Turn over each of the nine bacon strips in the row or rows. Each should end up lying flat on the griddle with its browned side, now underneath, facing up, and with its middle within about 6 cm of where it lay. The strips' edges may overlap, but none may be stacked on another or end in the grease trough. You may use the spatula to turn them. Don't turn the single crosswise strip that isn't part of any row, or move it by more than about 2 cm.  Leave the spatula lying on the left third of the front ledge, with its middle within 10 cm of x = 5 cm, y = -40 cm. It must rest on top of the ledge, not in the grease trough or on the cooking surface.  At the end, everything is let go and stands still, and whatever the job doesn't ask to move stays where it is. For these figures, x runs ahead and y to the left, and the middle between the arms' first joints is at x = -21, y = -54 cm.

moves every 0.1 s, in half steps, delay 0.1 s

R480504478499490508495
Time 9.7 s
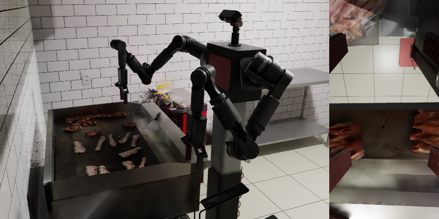C520 R434658716500600497465502594088e469626758 L527656512498600500465499593087e574629501

R461512456498480516495 L503504503
R446518431490470526491 L503504503
R436522413484460532494e516512527
R441526404476454536489e535526545
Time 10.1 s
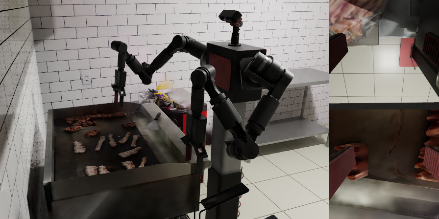C520 R422661702483598488446501584077e472628760 L527656512498600500465499594087e574629501

R450528403470450536493
R486534403459444536486
R520538405453438536491
R565540428450442526486
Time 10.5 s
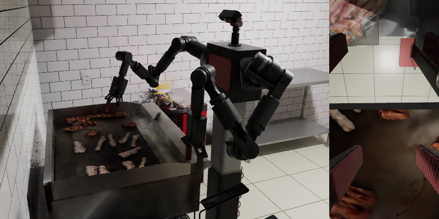C520 R416665683470585456417499556062e484636770 L527656512498600500465499594087e574629501

R591536448449448518493
R607532464454456511489
R612530473456462503494
R590522482467472498493
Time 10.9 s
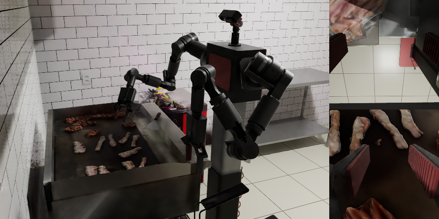C520 R435670671484559420402497517047e512645782 L527656512498600500465499594087e574629501

R564516489479482494500
R532508495490490498500
R509504499
hold
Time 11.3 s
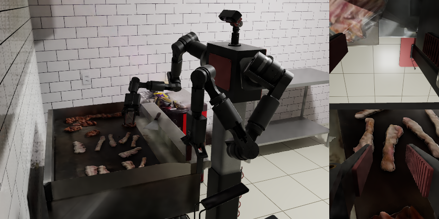C520 R446673668496547412400500505042e520647783 L527656512498600500465499594087e574629501

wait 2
R502520484
R502536465500498500500
R504534461
R502530467499496497500
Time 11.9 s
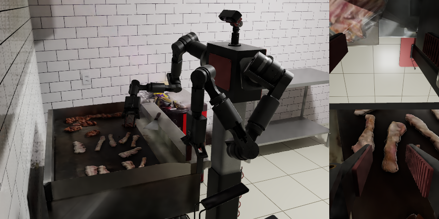C520 R447677664497547412400500504042e520648780 L527656512498600500465499594087e574629501

R501524481
R500520494
R500512500
hold
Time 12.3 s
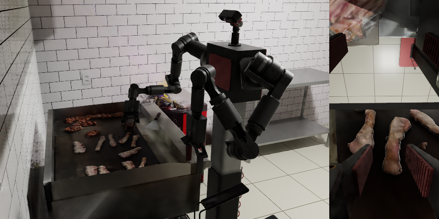C520 R447682661499547412400501502042e519648777 L527656512498600500465499594087e574629501

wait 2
R500502500
R500504500
R500504500
R500506500
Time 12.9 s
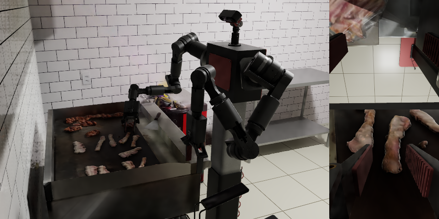C520 R447682661498547412400501502042e520649777 L527656512498600500465499594087e574629501

R500506500
R500506500
hold
R500504500
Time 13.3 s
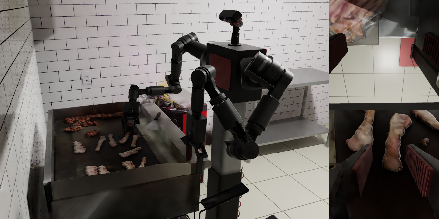C520 R447683661498547412400501502042e520649777 L527656512498600500465499594087e574629501

R500504500
R500504500
R500504500
R500506500
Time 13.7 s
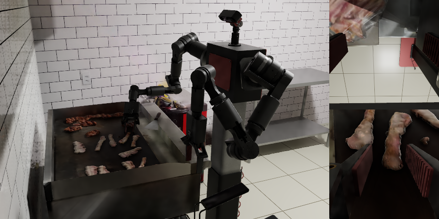C520 R447684661498547412400501502042e520649777 L527656512498600500465499594087e574629501

R500506500
R500500500
hold
hold
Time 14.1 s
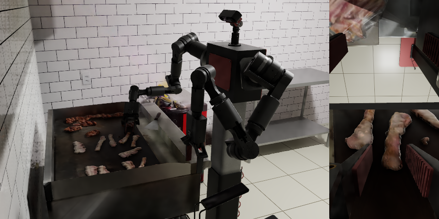C520 R447684660498546411400500502042e520649776 L527656512498600500465499594087e574629501

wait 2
R500496500
R500492500
R499494497
R499498496
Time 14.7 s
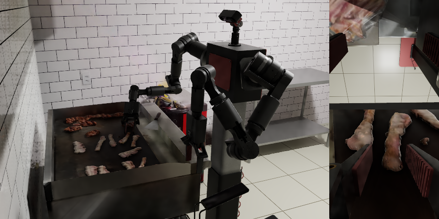C520 R447684660498547412400501503042e520649776 L527656512498600500465499594087e574629501

R501504496
R501506498
R500506500
R500506500
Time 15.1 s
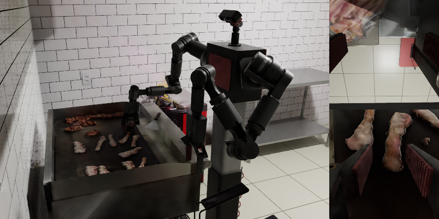C520 R447684660498547412400500502042e520649776 L527656512498600500465499594087e574629501

R498502499499500502495
R500500500499500502495
R500502500500500500495
R500502500500500500495
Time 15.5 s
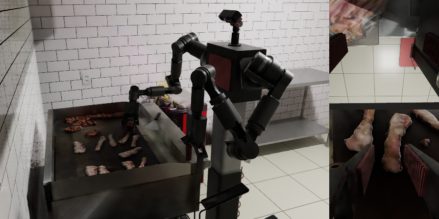C520 R447684660498546411400500502037e520649776 L527656512498600500465499594087e574629501

R500502500500500500495
R502502501502500501495
R502502501502500501495
R500502500500500500495
